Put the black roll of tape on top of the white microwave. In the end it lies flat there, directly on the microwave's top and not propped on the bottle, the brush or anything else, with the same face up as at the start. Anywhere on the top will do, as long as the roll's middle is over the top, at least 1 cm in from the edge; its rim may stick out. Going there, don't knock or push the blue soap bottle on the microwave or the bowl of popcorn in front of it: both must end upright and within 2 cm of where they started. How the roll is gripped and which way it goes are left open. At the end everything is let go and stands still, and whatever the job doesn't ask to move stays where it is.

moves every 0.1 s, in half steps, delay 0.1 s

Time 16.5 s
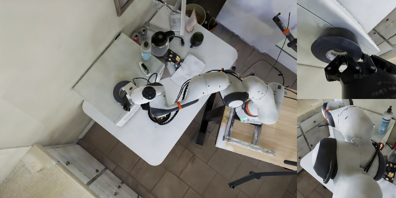C580 R461823300454589502492498400044e611762309

R490512510
R490512510505500504490
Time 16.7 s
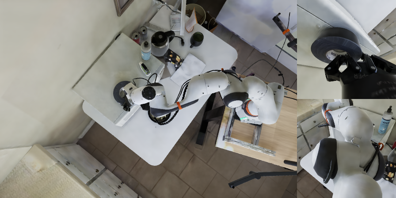C580 R461824300454589502492498400044e610762309

R490516510505500504490
R490516510
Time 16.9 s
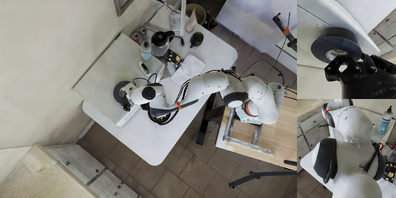C580 R461824300454589502492498400044e610762309

R490514510
R491514509
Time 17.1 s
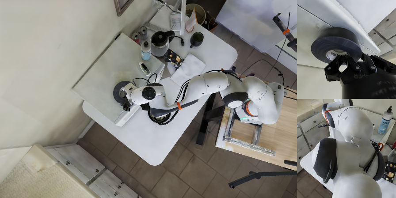C580 R461824300453588502492498400044e610762309

R491514509
R491514509
R491514509
R493514508
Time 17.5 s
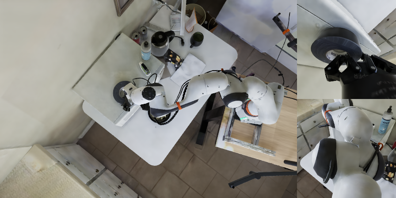C580 R461824300453588503492499400044e610762309

R493512508
R496512509
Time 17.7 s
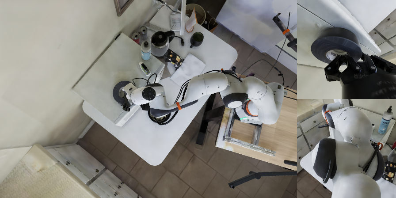C580 R461824301453588503492499400044e610763309

R496510509
R498510508
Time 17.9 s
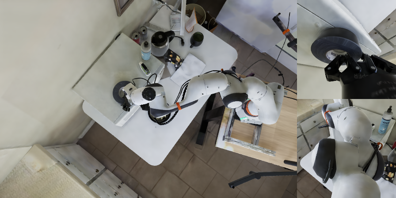C580 R460824301452588503492499400044e610763308

R498510508
R499508507
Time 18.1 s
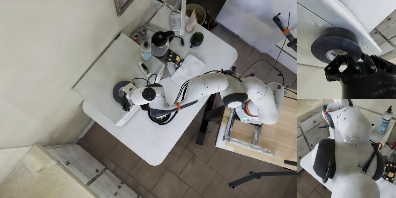C580 R460824301452588503492500400044e610763308

R499508507
R499508507
